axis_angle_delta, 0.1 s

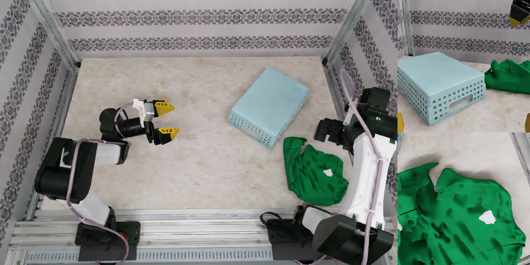R 213 -397 224, 35 -16 -92, -38 -92 1, 92. L 302 91 213, 20 -98 4, -98 -20 2, 77. Camera -165 11 944, 50 0 -87, -1 -100 -1

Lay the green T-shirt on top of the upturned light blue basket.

right position: -0.3 0.7 -1.4; rotation: -0.02 0.07 1.00 13.9; gripper: 9.3
left position: 0.0 0.0 0.0; gripper: 7.9
